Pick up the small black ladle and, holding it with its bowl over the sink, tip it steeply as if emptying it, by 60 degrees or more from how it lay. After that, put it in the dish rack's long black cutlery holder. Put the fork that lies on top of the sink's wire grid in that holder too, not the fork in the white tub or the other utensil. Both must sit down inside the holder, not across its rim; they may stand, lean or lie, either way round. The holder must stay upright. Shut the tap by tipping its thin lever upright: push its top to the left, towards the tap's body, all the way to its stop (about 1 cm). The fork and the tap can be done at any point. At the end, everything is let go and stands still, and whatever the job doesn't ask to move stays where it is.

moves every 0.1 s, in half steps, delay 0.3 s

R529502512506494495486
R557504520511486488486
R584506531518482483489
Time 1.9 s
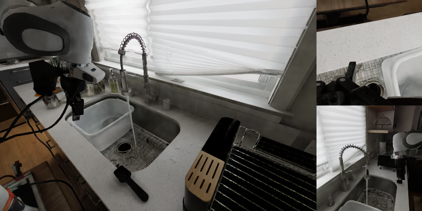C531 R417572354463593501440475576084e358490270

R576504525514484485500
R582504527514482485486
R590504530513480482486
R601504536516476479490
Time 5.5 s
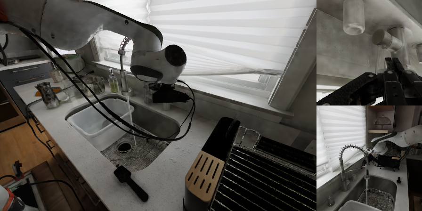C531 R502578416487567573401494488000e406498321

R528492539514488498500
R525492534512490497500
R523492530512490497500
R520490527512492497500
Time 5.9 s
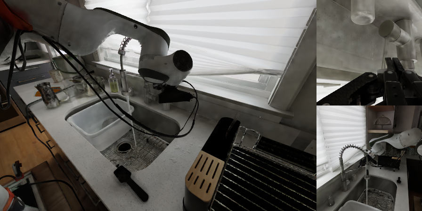C531 R505578422484562577402496483000e411503325

R518490526511492498500
R516490525511492498500
R514490521508492499500
R512490514508494499500
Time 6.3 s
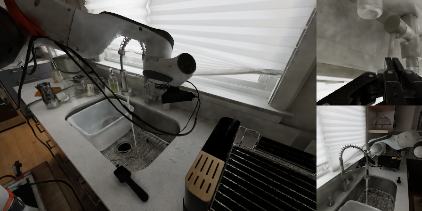C531 R507579425483559579402498480000e414506327

R510490510507496498500
R508488509506496499500
R507488508506496499500
R507488508506496499500
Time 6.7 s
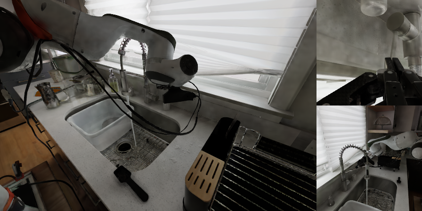C531 R508579427482558579402499479000e416507328

R506492505506496499500
R505496504
hold
hold
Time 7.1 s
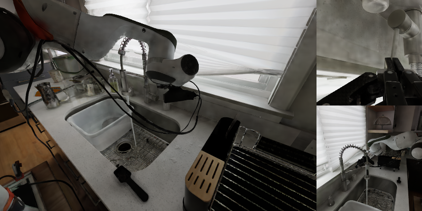C531 R509578428481557580403499478000e416508328

hold
hold
hold
hold
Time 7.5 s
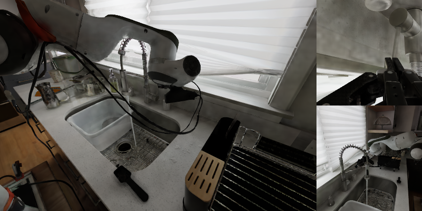C531 R509577428481556581403500477000e417509328

hold
R489516522
R476530545
R478532546
R477542558
R482544561498504496500
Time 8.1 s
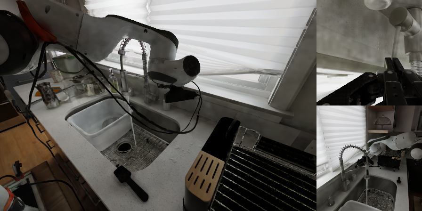C531 R508578429480555581403500476000e417509328

R490534550498506496500
R487528548496506495500
R486522542496506495500
R490514533498506496500
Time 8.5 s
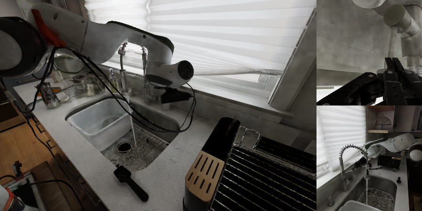C531 R503583437478555581403498474000e417511331

R488510529498506496500
R488508523498506496500
R487508520498506496500
R491508516498506496500
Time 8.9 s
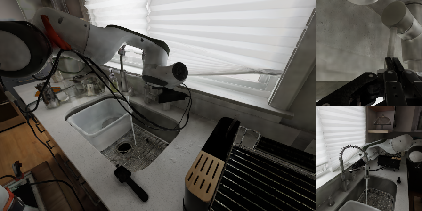C531 R500585443478555581403498474000e416512334

R490508513497506498500
R488508513497506498500
R484508515497506498500
R480508520497506498500
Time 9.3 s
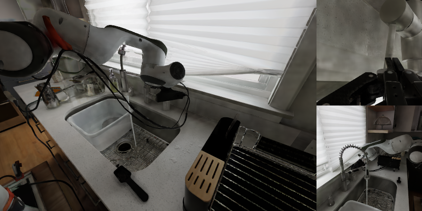C531 R498585445478555581403499474000e416512334

R478508519497508498500
R481506516497508498500
R481506516497506498500
R481506516497506498500
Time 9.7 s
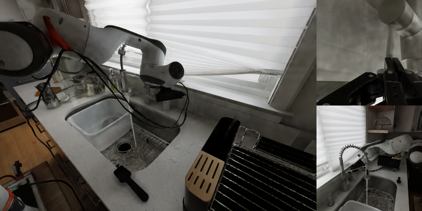C531 R497586447478555581403499474000e415512335

R481506516498506499500
R481506516498506499500
R481506516498506499500
R481506516497506498500
R481506516497506498500
R494500488497506498500
R509496462497506498500
R521492436497506498500
R521492436497504498500
R516488419492500497514
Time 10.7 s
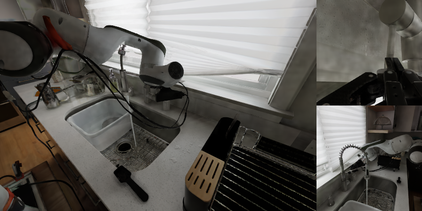C531 R497586446478555581403499474000e415512334

R504486408490496497505
R499486394486492495500
R492488417488494496494
R486490412486492495508
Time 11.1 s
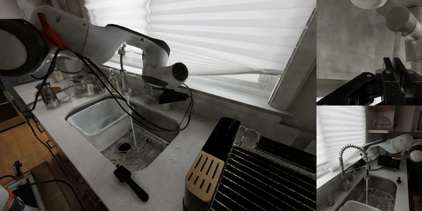C531 R503585439480555581403500476008e416511332

R480492407482490494508
R479494394479488494506
R479492414484492495500
R478490409484490495509
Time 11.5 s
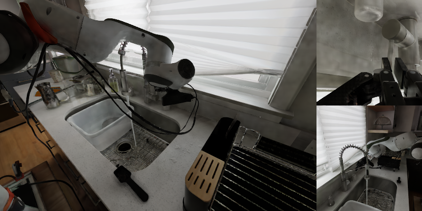C531 R505583428479560578404501474011e416508328

R478492403480490493509
R477494390479488492508
R479492412485490494500
R477492410484490495508
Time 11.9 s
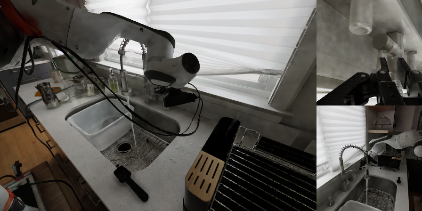C531 R505582416478566572405501469018e414505325

R478494403482488494508
R478494393479488492505
R479494414485490494500
R476494412483490492508
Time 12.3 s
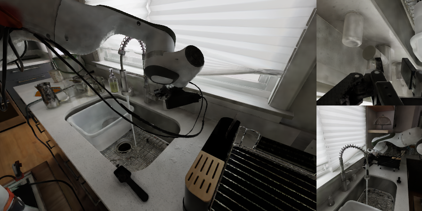C531 R505581405476572565407502464028e413502321

R474496405482488491508
R473498392479488492507
R475496416485492494500
R473498412485490494508
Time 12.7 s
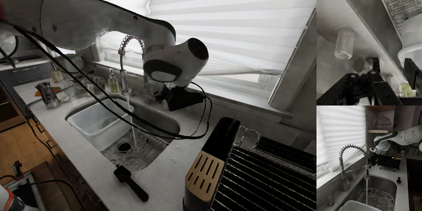C531 R505581393476578558409502459035e411499318

R471502408483488492508
R471506396480486490506
R473502420486490492500
R470502417486490492500
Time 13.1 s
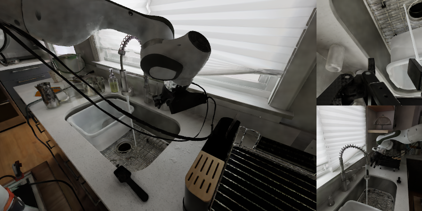C531 R504581381476583550411502454045e409497314

R467506410483488490500
R467510398481486486500
R472506421486490489500
R473510422488492486500
